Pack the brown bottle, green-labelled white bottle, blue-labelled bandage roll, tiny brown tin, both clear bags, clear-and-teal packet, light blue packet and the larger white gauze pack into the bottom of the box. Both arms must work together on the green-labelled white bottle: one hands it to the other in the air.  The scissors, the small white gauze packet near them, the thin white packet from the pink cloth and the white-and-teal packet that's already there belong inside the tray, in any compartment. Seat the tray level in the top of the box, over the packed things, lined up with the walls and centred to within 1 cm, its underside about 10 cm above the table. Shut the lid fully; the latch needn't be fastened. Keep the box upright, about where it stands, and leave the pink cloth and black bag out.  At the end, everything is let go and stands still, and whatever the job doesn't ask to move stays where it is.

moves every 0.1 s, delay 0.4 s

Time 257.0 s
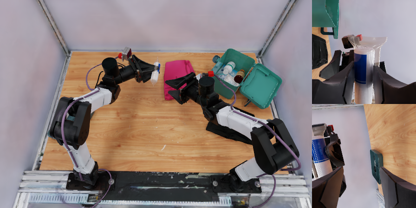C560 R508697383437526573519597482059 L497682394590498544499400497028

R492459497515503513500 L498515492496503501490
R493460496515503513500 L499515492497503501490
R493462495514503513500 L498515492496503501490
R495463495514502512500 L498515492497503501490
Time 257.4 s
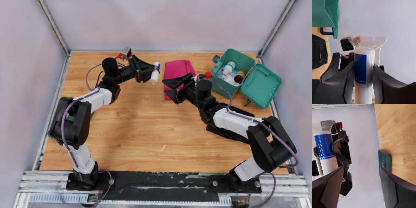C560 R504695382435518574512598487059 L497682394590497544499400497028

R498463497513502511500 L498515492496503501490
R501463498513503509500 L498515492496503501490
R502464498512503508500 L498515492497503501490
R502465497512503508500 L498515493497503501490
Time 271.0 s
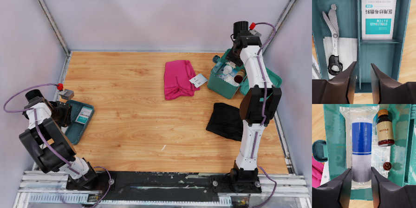C560 R590708422531580551579508439028 L391733359517588544595498468022

R506518499501500497490 L495498499
R506519498500500497490 L495498500
R506518495499500497490 L496498500
R506514495499500497490 L496497500
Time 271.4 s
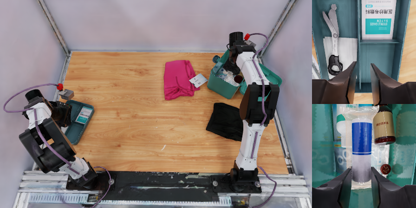C560 R591722419531583546579504439028 L391733359517588544595498468022

R506514494498500497490 L496497500
R506513493497500497490 L496497500
R506510492497500497490 L496498500
R506512491496500497490 L496498500
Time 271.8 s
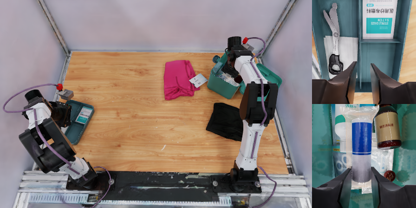C560 R591727421531582548579505439028 L391733359516589544595498468022

R506514490495500497490 L496497500
R506515490495500497490 L497497501
R506515490495500497490 L497497501
R506515489494500497490 L497497501
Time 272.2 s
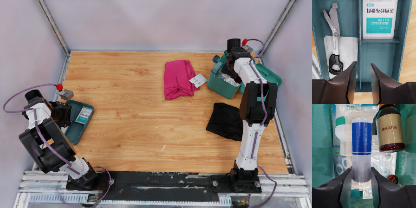C560 R591730422531581550579506439028 L390733359516589543595498469022

R506513488494501497490 L497497501
R506512488494501497490 L497497501
R506512488494500497490 L497497501
R506512487494500497514 L497497501
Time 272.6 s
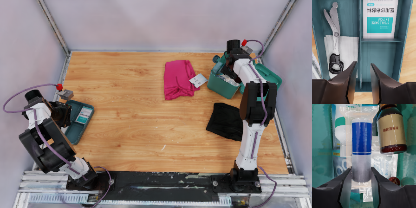C560 R591731422531580550579507440028 L390733359516589543595498469022

R506511487494500497514 L498497501
R506511487493500497513 L499497502
R506509488494501497500 L499497502
R506509488494501497500 L499498502
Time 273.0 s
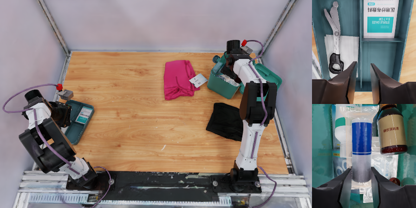C560 R591731422532580551579507440028 L390734359515589543595499469022

R506509488494501497500 L499498502
R506509488494501497500 L499498502
R506509488494501497500 L499498502
R505509488494500497500 L499498502
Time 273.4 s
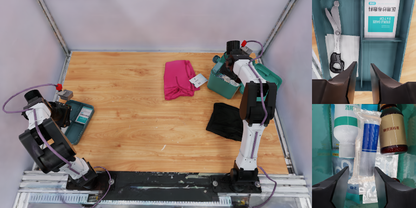C560 R591732422532580551579507440040 L390733358515589543595499469022

R504509489494500498500 L499498502
R502507490495500499500 L499498502
R502505492496500499500 L499498502
R501505493496500500500 L499498502
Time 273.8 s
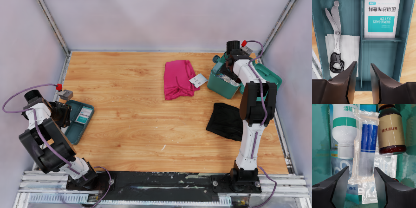C560 R592732422533580550579505439040 L390733358515589543595499469022

R501505493496500500500 L499498501
R501505493496500500500
R501505494496500500500
R501505494497500500500
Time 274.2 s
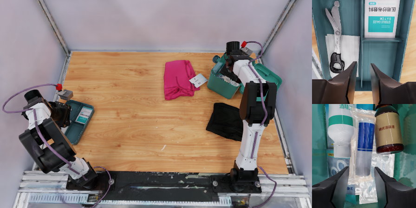C560 R592733421534580549579504439040 L390733359515589543595499469022

R501504495
R501503496
R501503496
R501504496
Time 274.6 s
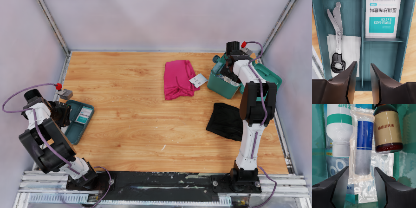C560 R592733420534581548579503439040 L389733359515589544595499469022

R501504496
R501503496
R501503497
R501503497
R501503497
R501503497
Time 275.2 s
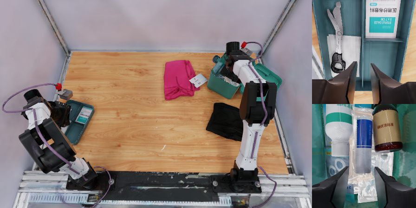C560 R592733420534581548579503439040 L389733359515589544595500469022

R501503497
R501503497
R501503497
R501503497
R501503497
R500503497
R500502498
R499501499
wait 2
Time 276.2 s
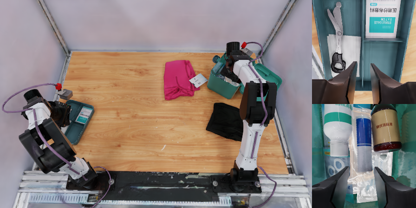C560 R592733420534581547579503439040 L389733359514589544595500469022

hold
hold
hold
hold
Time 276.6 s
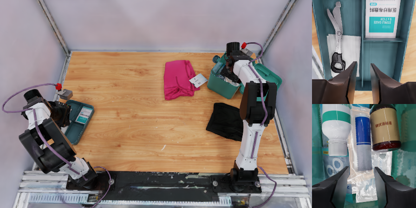C560 R592734419534582547579502439040 L389733359515589544595499469022

hold
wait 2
R499485499500499500500 L500508501
R498470498 L500516501
R498458498 L499523502
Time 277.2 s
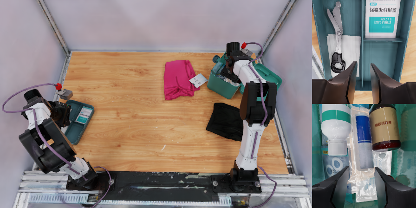C560 R592734419534582546579502439040 L389733359515589544595499469022

R495445499503496500500 L500528501
R492439495504494500500 L502534498
R491445490503494500500 L503531497
R486439485505491500500 L502528497
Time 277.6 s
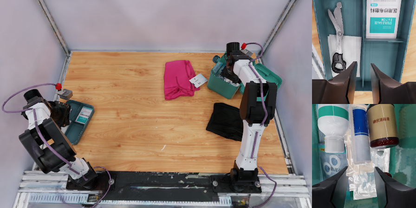C560 R592733417534583544579500439040 L389733359514588545595501469022

R481434484507488501500 L502525498
R480440486508488501500 L503523497
R473446480507484502500 L504523496
R470457474505482502500 L504522496
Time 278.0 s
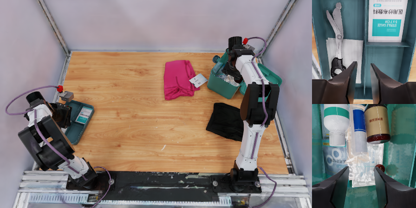C560 R592725416534584543581497441040 L389738360514588545595501469022

R471469472503482502500 L504521496
R469470471504480502500 L505519495
R467468470505479502500 L505517494
R468469473506480502500 L506516494
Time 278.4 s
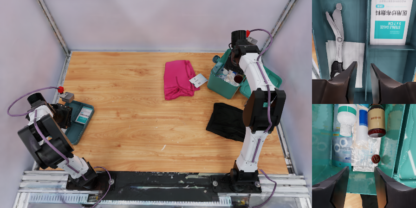C560 R589710412531581550586499449040 L388740361513588546595502469022

R466465474507479502500 L506515494498500498500
R467467475507479502500 L506514493498500498500
R469471475506480502500 L506513493497500498500
R476478482505484503500 L506513494497500498500
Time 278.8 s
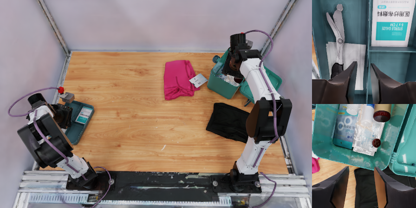C560 R582705402523582553593498463040 L388741361513588546595502469022

R478480484505486503500 L506512494498500498500
R480484485504488503500 L505512494498500498500
R480485484503488502500 L506512494498500498500
R480483485504489503500 L506512494498500498500
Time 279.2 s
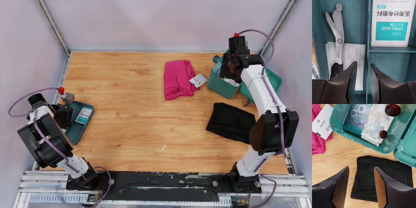C560 R574697394513580559598498481040 L388742361513588546595502469022

R482483487504490503500 L505512494498500498500
R484485487503491503500 L506512494498500498500
R485487488503491503500 L506512494498500498500
R485488488503492503500 L506512494497500498500
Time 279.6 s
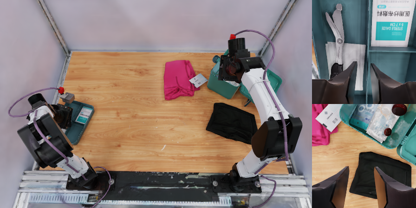C560 R572696391509579560599498488040 L388742361513588546595502469022

R485488488503492503500 L506512494498500498500
R486488490503493503500 L505512494498500498500
R488488492503494503500 L506512494498500498494
R490490494503495504500 L506512494497500498494
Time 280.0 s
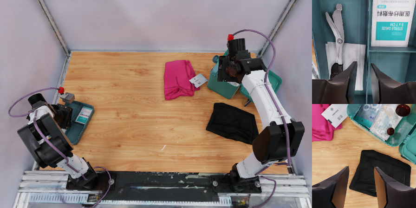C560 R570694389505579561600498494040 L388742361513588546595502469022

R491491495503496504500 L506512494498500498489
R491491495503496504500 L505512494498500498491
R491491495503496504500 L505512494498500498492
R491490495503497503500 L506512494498500498495
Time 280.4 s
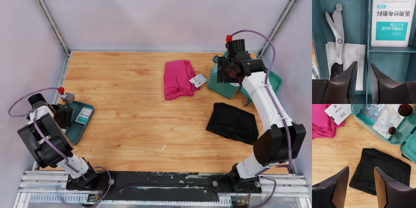C560 R568693388504579562600498497040 L388742361513588546595502469019

R492490496503497503500 L505512494498500498495
R492490496503497503500 L505512494498500498500
R491490496503497504500 L505512494498500498500
R491490496503497504500 L505512494497500498500
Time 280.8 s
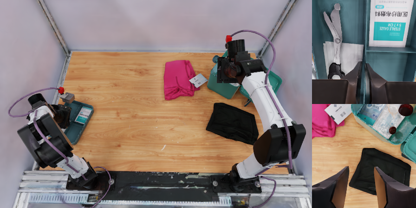C560 R568693387503579562600498497040 L388742361513588546595502469005

R491490496503497504500 L505512494498500498500
R491490496503497504500 L505512494498500498504
R491490496504497504500 L505512494498500498500
R492490497503497503500 L505512494498500498500
R494493498503498503500 L505512494498500498500
R495496500502498502500 L505512494498500498500
R496498501 L505512494497500498500
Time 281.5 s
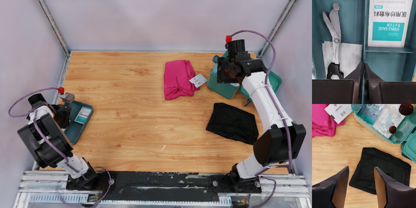C560 R568692387502579562600498498040 L388742361513588546595502469002

R496498501 L505512494497500498500
R497498501 L505512494497500498500
R497498501 L505512494497500498500
R497498501 L505512494497500498500
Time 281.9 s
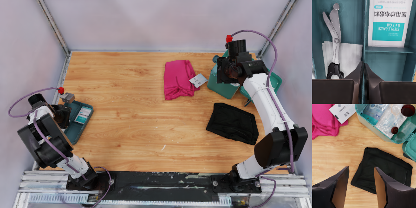C560 R567691386501578563600500499040 L388742361513588546595502469002

R497498501 L505512494497500498500
R497498501 L505512494497500498500
R498497501 L505512494497500498500
R498497501 L505512494497500498500
R498497502 L505512494497500498500
R499497502 L505512494497500498500
R499498503 L505512494497500498500
R499498503 L505512494497500498500
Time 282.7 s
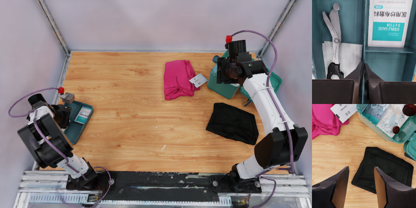C560 R567691386500578563600500500040 L388742361513588546595502469002

R499498503 L505512494497500498500
R499498503 L505512494497500498500
R499498503 L505512494497500498500
R499498503 L505512494497500498500
R499498502 L505512494497500498500
R499499502 L505512494497500498500
L505512494497500498500
L505512494497500498500
L505512494497500498500
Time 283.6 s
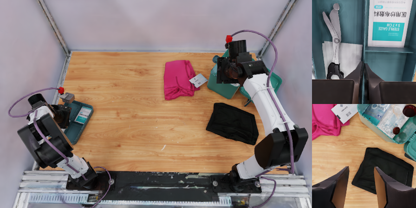C560 R566691386499577563600501500040 L388742361513588546595502469002

L505512494497500498500
L503510496497500498514
L501508498497500498514
L500508498497500498512
L500507498
L500506499
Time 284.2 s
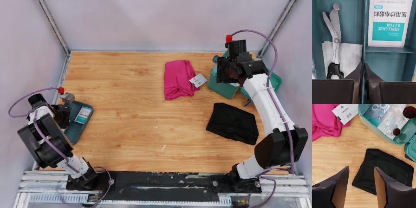C560 R566691386499577564600501500040 L388742361513588546595502469003

L500506500
L500506500
L500506500
L500504500
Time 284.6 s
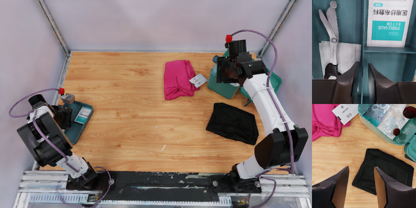C560 R566691386499577564600501500040 L388743360514588545595500470015

L500504500
L500504500
L500504500
L500504500
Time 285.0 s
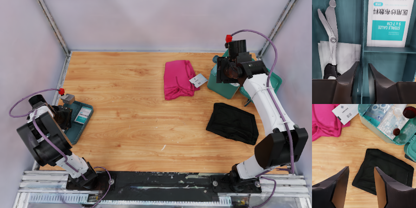C560 R566691386499577564600501500040 L388744360514588544595500470015

L500504500
L500504500
L500503500
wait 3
L500501500500501500495
L500501500500501500495
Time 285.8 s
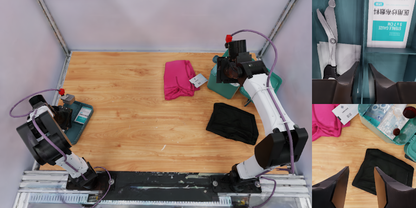C560 R566691386499577564600501500040 L388744360514589544595499470015

L501500500500501500492
L500500500500501500494
L500500500500501500495
hold
hold
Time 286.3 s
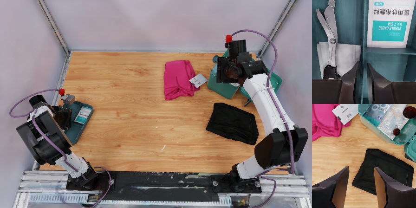C560 R566691386499577564600501500040 L388745360515589544595499470010

hold
hold
hold
hold
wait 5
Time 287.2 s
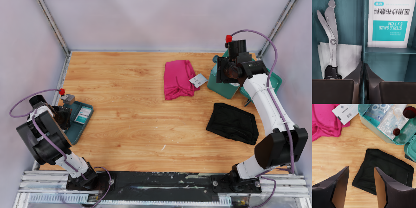C560 R566691386499577564600501500040 L388745360515589544595500469002

hold
L501491500
L501482500
L509469500500499500500
L515456503
L527460507503497502500
L537467512504496503500
L544480512503494502500
L533491505501493501500
L532497503501491501500
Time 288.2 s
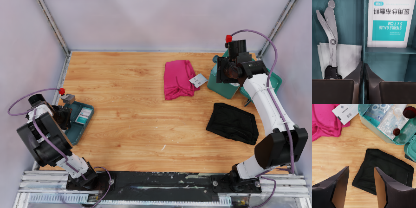C560 R566691386499577564600501500040 L392739359517589541595497468002

L531496506503490502500
L537494510504490503500
L530492512506492503500
L528491514507491503500
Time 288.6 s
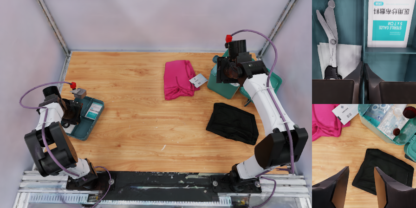C560 R566691386499577564600501500040 L405736361518590540594496467002

L528493514507489502500
L536493514506489503500
L530492514507491502500
L529491515508490502500
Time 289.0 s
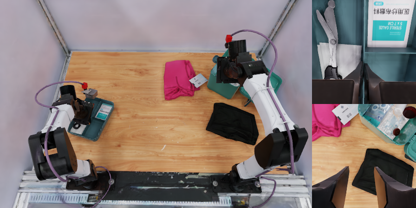C560 R566691386499577564600501500040 L416736361517591539595496468002

L530492515508489501500
L537492516508489502500
L532492515508491501500
L531493517507489500500
